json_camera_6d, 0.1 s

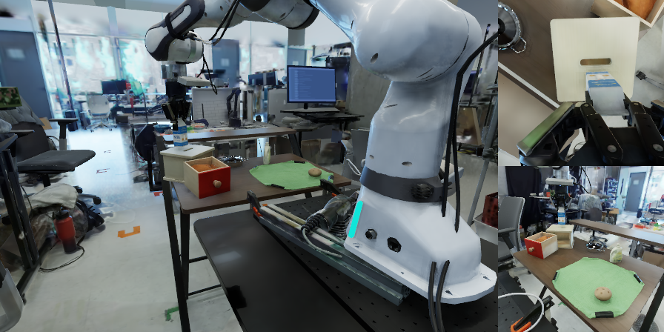R -262 -147 990, 2 96 27, -43 25 -87, 37. Camera 350, 0 -95 -30
{"arm": {"position": [-0.262, -0.147, 0.990], "rotation": [0.901, 0.097, -0.424, -0.434, 0.250, -0.865], "gripper": 0.037}}

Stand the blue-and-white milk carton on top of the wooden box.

{"arm": {"position": [-0.271, -0.137, 1.001], "rotation": [0.905, 0.128, -0.406, -0.426, 0.248, -0.870], "gripper": 0.000}}
